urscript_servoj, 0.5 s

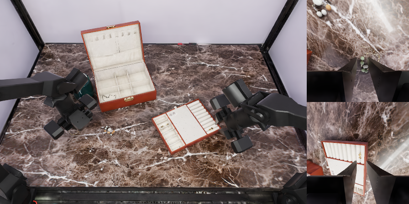R joints 37 78 45 -35 0 100, 236 -225 71, 29 23 -93, -84 -41 -37, 19. L joints -24 99 57 -48 0 105, 260 289 22, 0 -1 -100, -78 63 0, 21. Camera -121 0 721, 58 1 -82, 2 -100 0
servoj([0.6402, 1.3687, 0.7856, -0.6062, -0.0077, 1.7414]) # right
rq_move(200) # right
servoj([-0.4124, 1.7218, 0.9958, -0.8398, 0.0040, 1.8366]) # left
rq_move(193) # left

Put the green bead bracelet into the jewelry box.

servoj([-0.4161, 1.7392, 0.9730, -0.8004, 0.0023, 1.8298]) # left
rq_move(207) # left
